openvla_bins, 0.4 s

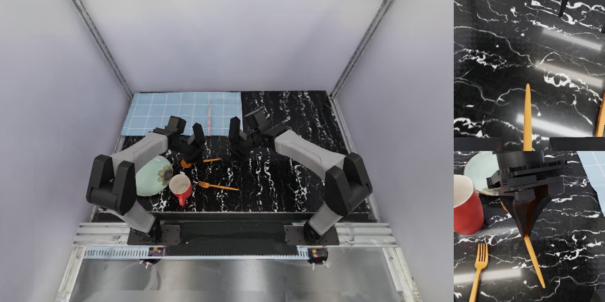R 21 17 829, -78 27 56, 10 -84 53, 37. L -116 43 888, 69 29 66, 27 75 -60, 5. Camera 853, -1 -51 -86

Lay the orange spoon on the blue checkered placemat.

128 128 127 127 127 128 127 126 138 114 132 143 151 0
